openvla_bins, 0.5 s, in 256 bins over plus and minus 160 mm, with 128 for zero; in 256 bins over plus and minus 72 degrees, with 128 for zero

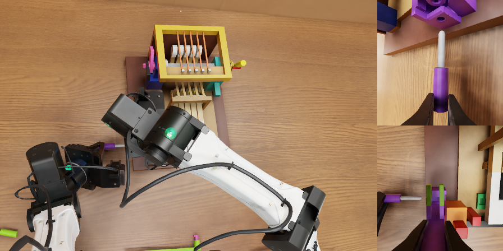R -95 27 737, -25 1 97, 97 -5 25, 18. L -213 57 803, 27 -44 86, -7 88 47, 13. Camera 860, 23 -28 -93

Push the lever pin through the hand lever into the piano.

128 128 128 128 128 128 0 128 128 128 128 128 128 0
